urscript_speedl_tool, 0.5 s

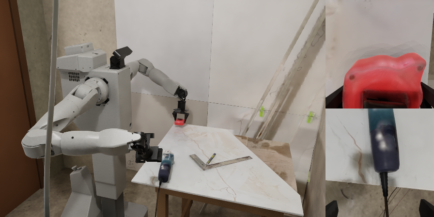R -49 717 1234, 26 77 58, 96 -14 -23, 80. L 132 841 2028, -8 98 -20, -95 -1 32, 69. Base. Camera 893, 0 34 94, 100 0 0

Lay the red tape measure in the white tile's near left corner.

speedl(in_tool([0.000, 0.000, 0.000, 0.00, 0.00, 0.00]), a=5) # right
rq_move(25) # right
speedl(in_tool([-0.008, 0.004, 0.021, 0.01, 0.00, 0.00]), a=5) # left
rq_move(175) # left
set_base([0.000, 0.000, 0.000])
